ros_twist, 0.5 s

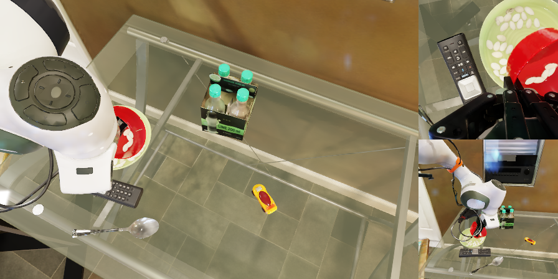R 431 61 116, -24 27 -93, 67 74 4, 4. Camera 639 -186 633, 3 45 -89, 100 -7 0

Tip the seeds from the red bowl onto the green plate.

twist: {linear: {x: -0.099, y: 0.057, z: 0.009}, angular: {x: 0.19, y: 0.59, z: -0.25}}
gripper: {position: 0.000}
